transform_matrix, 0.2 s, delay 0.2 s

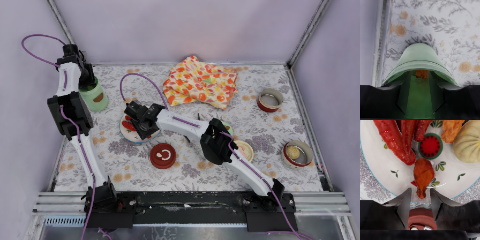R 300 186 38, 37 30 -88, 61 -79 -1, 37. L 514 464 112, 48 12 -87, 26 -97 1, 32. Camera -176 19 937, 52 2 -86, 0 -100 -2
right matrix: 0.698 0.615 0.367 0.300 0.539 -0.789 0.296 0.186 0.472 -0.009 -0.882 0.038; gripper: 0.037
left matrix: 0.839 0.258 0.478 0.514 0.228 -0.966 0.122 0.464 0.493 0.006 -0.870 0.112; gripper: 0.032

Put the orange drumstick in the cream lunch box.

right matrix: 0.701 0.614 0.363 0.299 0.543 -0.789 0.287 0.185 0.463 -0.004 -0.886 0.028
left matrix: 0.837 0.260 0.482 0.514 0.228 -0.966 0.124 0.463 0.498 0.007 -0.867 0.115
